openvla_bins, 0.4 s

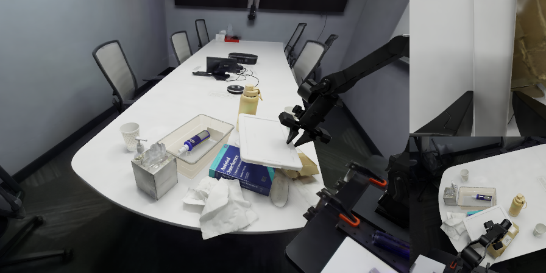R 326 23 753, -37 75 55, 92 37 11, 23. Camera 602, 3 -82 -57

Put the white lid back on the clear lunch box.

99 115 143 126 142 131 0
